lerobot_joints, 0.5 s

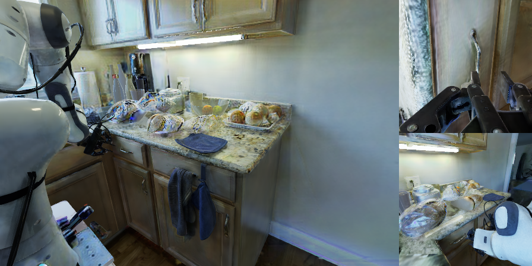R joints 57 37 3 -113 -100 139 52, 418 516 -59, 77 8 -63, -63 -6 -77, 30. Camera 8 -474 367, 71 61 -35, 64 -77 -4
{"j1.pos": 57.5, "j2.pos": 37.3, "j3.pos": 2.5, "j4.pos": -113.2, "j5.pos": -100.1, "j6.pos": 138.8, "j7.pos": 52.1, "grip.pos": 34}

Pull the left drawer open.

{"j1.pos": 58.2, "j2.pos": 41.6, "j3.pos": 2.1, "j4.pos": -108.6, "j5.pos": -100.7, "j6.pos": 137.1, "j7.pos": 52.8, "grip.pos": 34}
